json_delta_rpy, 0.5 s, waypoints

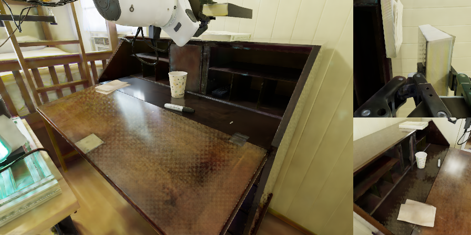R 574 -330 339, 100 3 -2, 2 -3 100, 30. Camera 60 -665 299, 65 60 -47, 68 -73 0

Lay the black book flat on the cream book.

{"arm": {"position": {"x": 48.9, "y": 34.7, "z": -11.8}, "rotation": {"roll": -1.7, "pitch": -0.7, "yaw": -0.6}, "grip": 0.00}}
